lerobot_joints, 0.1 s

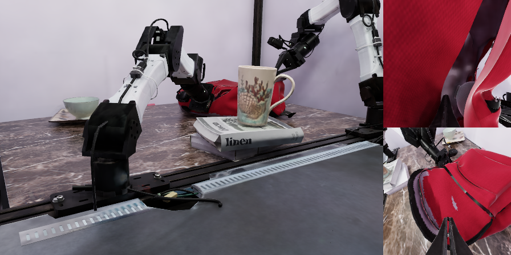R joints -12 113 94 -74 -52 -84, 387 -367 152, 16 78 -61, 93 -32 -16, 6. L joints -46 155 128 -7 13 -78, 468 -123 29, 41 -72 -56, 23 -51 83, 0. Camera -552 563 269, 83 -49 -25, -51 -86 -1
{"right_j1.pos": -12.2, "right_j2.pos": 113.4, "right_j3.pos": 93.6, "right_j4.pos": -74.0, "right_j5.pos": -51.8, "right_j6.pos": -84.0, "right_grip.pos": 6, "left_j1.pos": -45.6, "left_j2.pos": 155.4, "left_j3.pos": 127.6, "left_j4.pos": -7.0, "left_j5.pos": 12.5, "left_j6.pos": -78.5, "left_grip.pos": 0}

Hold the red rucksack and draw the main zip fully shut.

{"right_j1.pos": -12.1, "right_j2.pos": 113.2, "right_j3.pos": 93.6, "right_j4.pos": -73.8, "right_j5.pos": -52.6, "right_j6.pos": -84.1, "right_grip.pos": 0, "left_j1.pos": -44.8, "left_j2.pos": 155.5, "left_j3.pos": 127.2, "left_j4.pos": -9.2, "left_j5.pos": 11.6, "left_j6.pos": -78.4, "left_grip.pos": 0}
